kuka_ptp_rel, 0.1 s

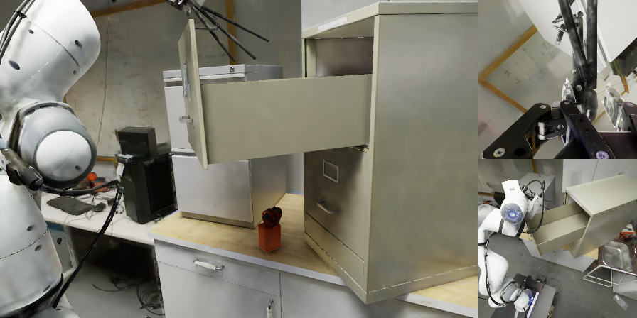R joints -11 -6 2 -55 43 109 -82, 542 66 846, 78 55 -30, -56 42 -71, 33. Camera -177 -528 627, 81 53 -25, 53 -84 -6

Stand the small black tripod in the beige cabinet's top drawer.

PTP_REL {A1 -1.00, A2 -0.52, A3 -2.26, A4 -1.51, A5 2.13, A6 -1.69, A7 -0.59}
GRIP(0.0)
